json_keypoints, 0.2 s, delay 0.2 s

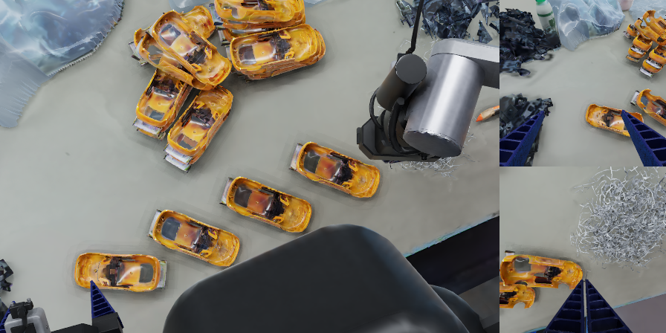R 239 -282 68, 3 5 -100, -43 -90 -6, 5. L 241 225 154, 80 -12 -59, -16 -99 -2, 103. Camera 127 -7 1180, 16 -7 -98, -41 -91 0
{"right": {"points": [234.7, -288.7, 187.9, 244.2, -270.8, 68.9, 233.4, -293.6, 67.3]}, "left": {"points": [145.0, 238.6, 224.3, 231.4, 163.6, 152.7, 250.9, 285.4, 154.9]}}

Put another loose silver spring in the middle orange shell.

{"right": {"points": [223.9, -177.9, 188.8, 241.0, -157.9, 71.3, 228.2, -173.0, 68.5]}}
